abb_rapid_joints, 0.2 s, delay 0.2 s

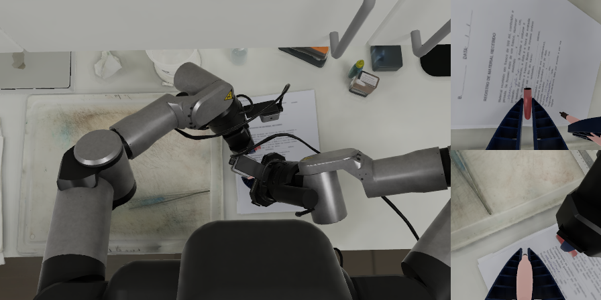R joints -67 -59 99 -126 -29 39 -48, 257 -53 48, 19 46 -87, 92 -40 -1, 8. L joints -67 17 -69 -51 -86 -68 -59, 331 -62 20, -30 -38 -88, -87 -27 41, 12. Camera 129 4 1120, 18 0 -98, -2 -100 0
T_ROB_R: MoveAbsJ [-66.9,-59.4,99.5,-126.5,-29.4,39.4,-48.3], vmax, fine, tool0;
T_ROB_R: g_MoveTo 8.2;
T_ROB_L: MoveAbsJ [-67.0,16.8,-69.1,-51.2,-86.0,-68.4,-59.4], vmax, fine, tool0;
T_ROB_L: g_MoveTo 11.8;

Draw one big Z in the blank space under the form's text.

T_ROB_R: MoveAbsJ [-66.4,-64.3,101.1,-126.8,-29.7,35.7,-50.6], vmax, fine, tool0;
T_ROB_R: g_MoveTo 0.0;
T_ROB_L: MoveAbsJ [-67.5,16.7,-71.0,-50.8,-84.2,-67.3,-59.1], vmax, fine, tool0;
T_ROB_L: g_MoveTo 0.0;
